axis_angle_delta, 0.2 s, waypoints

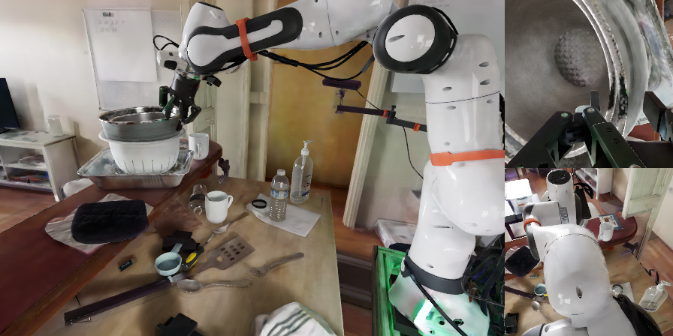R 760 -20 362, 43 -3 -90, -90 -5 -43, 47. Camera 227 627 548, 34 -86 -38, -92 -39 4

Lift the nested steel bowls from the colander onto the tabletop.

position: -0.1 0.0 0.1; rotation: 0.22 0.69 -0.69 0.1; gripper: 4.9
